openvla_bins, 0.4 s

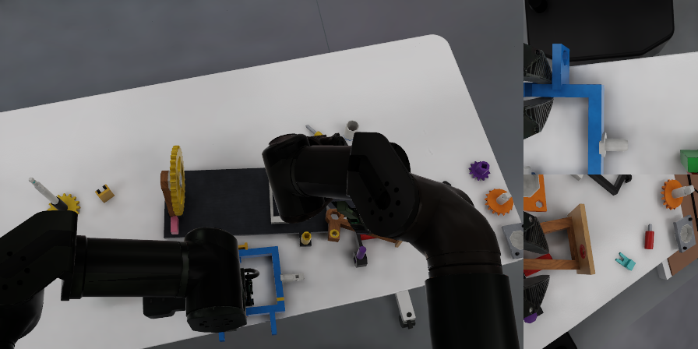R 223 95 1068, 52 54 66, -26 84 -48, 25. L -64 273 1049, 1 40 92, -10 -91 39, 14. Camera 1099, 0 -37 -93

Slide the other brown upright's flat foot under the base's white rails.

136 136 137 125 131 130 68 128 128 128 128 128 128 3
